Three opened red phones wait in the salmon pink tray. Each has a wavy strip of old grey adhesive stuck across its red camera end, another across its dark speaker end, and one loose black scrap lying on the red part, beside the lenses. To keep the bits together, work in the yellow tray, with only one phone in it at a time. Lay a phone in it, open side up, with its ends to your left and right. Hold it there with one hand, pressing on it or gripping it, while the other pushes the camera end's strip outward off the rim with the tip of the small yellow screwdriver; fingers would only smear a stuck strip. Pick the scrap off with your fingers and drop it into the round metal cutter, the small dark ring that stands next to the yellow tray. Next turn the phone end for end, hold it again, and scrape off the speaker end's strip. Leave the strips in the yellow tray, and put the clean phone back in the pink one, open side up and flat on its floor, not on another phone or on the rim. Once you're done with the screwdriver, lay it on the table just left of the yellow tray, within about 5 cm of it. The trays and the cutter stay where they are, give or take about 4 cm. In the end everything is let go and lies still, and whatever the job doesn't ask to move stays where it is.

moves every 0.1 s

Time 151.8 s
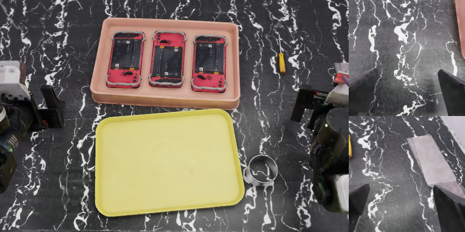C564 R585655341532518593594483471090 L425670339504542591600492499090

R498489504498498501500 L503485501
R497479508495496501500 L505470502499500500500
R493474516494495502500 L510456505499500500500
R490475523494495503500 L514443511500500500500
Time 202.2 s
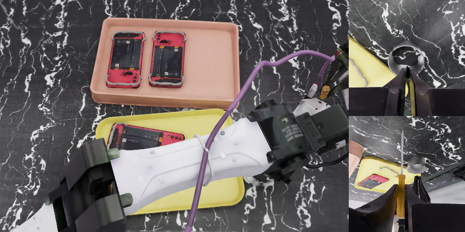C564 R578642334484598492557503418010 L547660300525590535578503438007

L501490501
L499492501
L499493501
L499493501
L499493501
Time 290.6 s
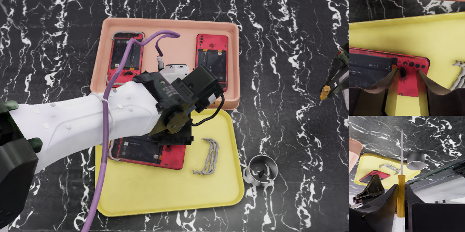C564 R578642334480597489557503418010 L499671316498593536600500504027

L495507498498498502500
L496504498
L496504498
L496504498
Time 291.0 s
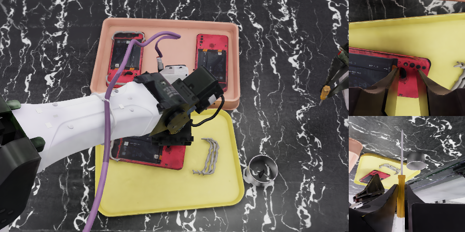C564 R578642334480597489557503418010 L499672316497593536600501505027

L496504498
L496504498
L496504498
L496504498
L496504498
L496504498
L496504498
L496504498499500501473
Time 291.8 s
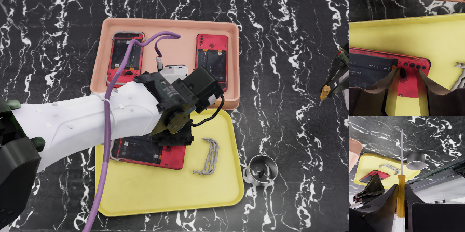C564 R578642334480597489557503418010 L498672316497593536600501506022

L496504498499500501473
L499504498499500500483
L502504497499501500495
L502504498499501500495
L502504498499501500495
L504490497
L506476496
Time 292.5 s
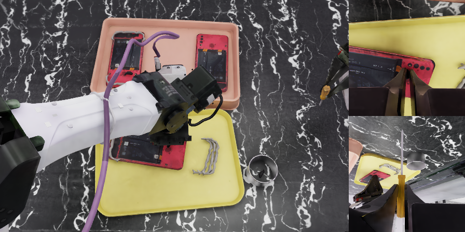C564 R578642334480597489557503418010 L497672316495593536600503507006

L518461493499505500495
L530447490499509499495
L543450488500515498495
L547463481499520499495
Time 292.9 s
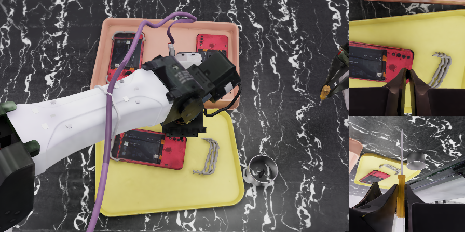C564 R578642334480597489557503418010 L506661316499593537600500502006

L541479477498521502495
L539486477497523503495
L541483479498523502495
L543478482499523500495
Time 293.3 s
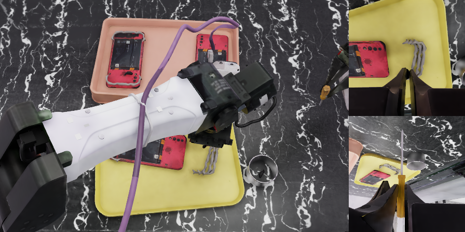C564 R578642334480597489557503418010 L518660311503594535599502484006

L545477481500524499495
L545478479500525500495
L541481479500524501495
L539485480501524500495
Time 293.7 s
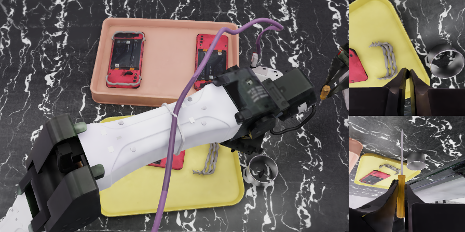C564 R578642334480597489557503418010 L530658309510593535595502468006

L532489480502522500495
L527490482503520499495
L525488485503518498495
L520485489503514497495
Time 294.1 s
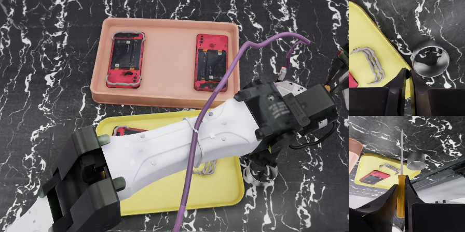C564 R578642334480597489557503418010 L538660305514593534588504453006

L520485492503513496495
L518485493503512495495
L520485493503511494495
L522486492504511493495
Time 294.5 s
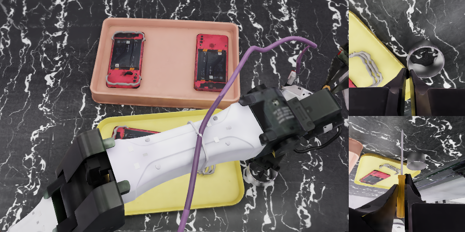C564 R578642334480597489557503418010 L540661304517592535585504447006

L522487492504511493495
L522489491504511494495
L520490492503510495495
L517489493503509495495
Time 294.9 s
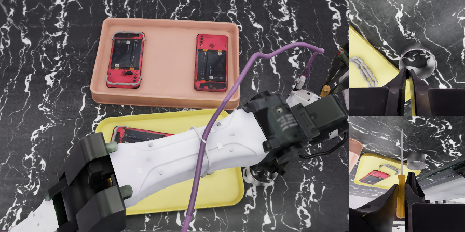C564 R578642334480597489557503418010 L543661303520591536582504444006

L514488494502507495495
L513486495502506495495
L511485495502506496495
L510485495501506496495
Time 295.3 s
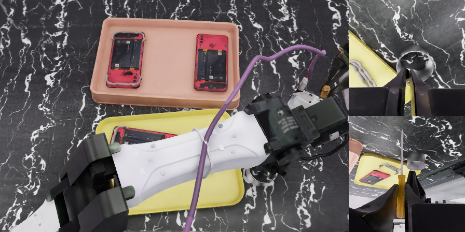C564 R578642334480597489557503418010 L544662303521591536581504442006

L510485494501506496495
L510485495501505496495
L509486496501503496495
L507486499501502496495
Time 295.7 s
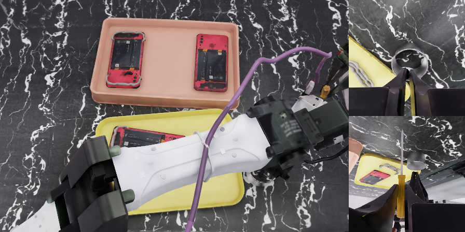C564 R578642334480597489557503418010 L546661301524591535579503439006

L504489501501500497495
L501493502
L500494502
L500494502
L499495502
L499495502
L499496501
L499496501
L500496500
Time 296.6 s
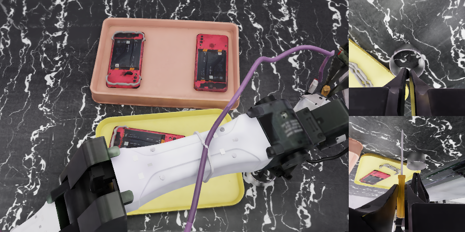C564 R578642334480597489557503418010 L547660301526590535578502438006

L499496501
L500497500
hold
hold
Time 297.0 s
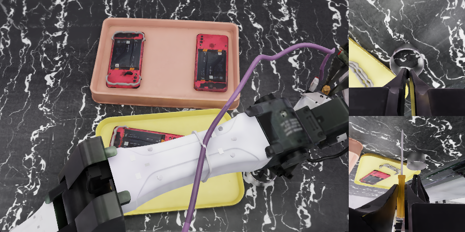C564 R578642334480597489557503418010 L547658301526590535578501438006

L499502500
L499502501
L499502500
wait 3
L499502501
L499509500
L499515500
L499523500
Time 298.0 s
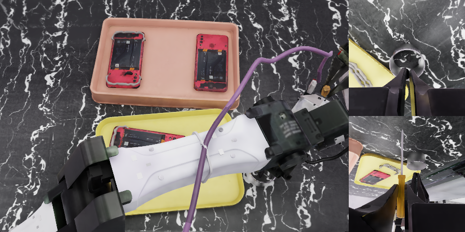C564 R578642334480597489557503418010 L547661301526590535579502438006

L500525500
L502522501
L504517501
L505508502501500497495
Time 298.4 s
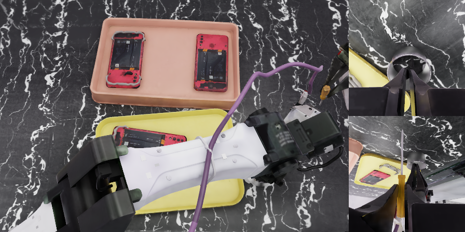C564 R578642334480597489557503418010 L546669301524591534579503438006

L505501502501500497495
L504498502
L502497501
L501498500501500499515
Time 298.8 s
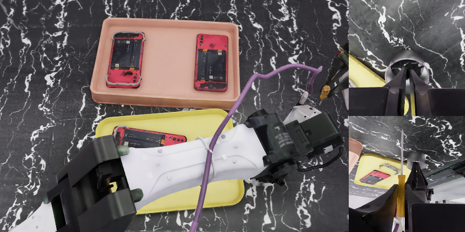C564 R578642334480597489557503418010 L547669301526590535579502438007

L500499500501501500515
L500499500500500500513
hold
hold
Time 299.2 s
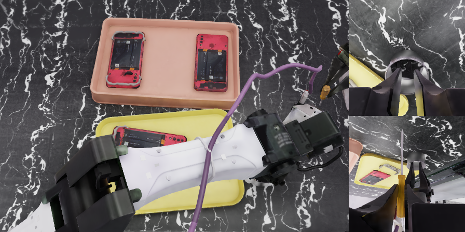C564 R578642334480597489557503418010 L547669301526590535579501438020

hold
hold
L499489500500503501500
L498477500500505501500
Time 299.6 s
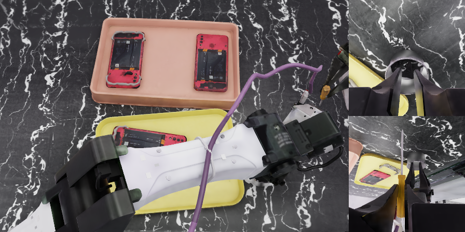C564 R578642334480597489557503418010 L547668301526590535579501438020

L493463501500510501509
L488455500499514502508
L472467502495519505517
L460479505492522508511
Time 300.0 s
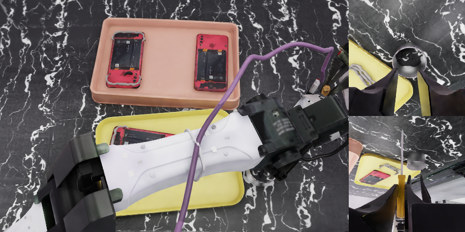C564 R578642334480597489557503418010 L545657302530589533572501431034

L462494505492519508508
L456508503491520512511
L456516499490522513511
L462516495491520512508
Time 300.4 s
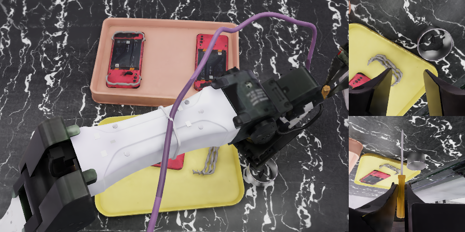C564 R578642334480597489557503418010 L533656307527593525561503421048

L459513496491521512511
L456508499491522511511
L462506498492519509508
L458508499492520510512
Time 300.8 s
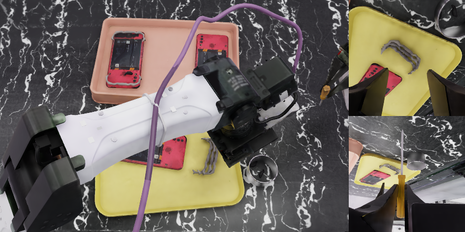C564 R578642334480597489557503418010 L523657309521596517549505413060

L456509499492522511511
L461510496492520510508
L457510497491521512511
L455510498492521512511
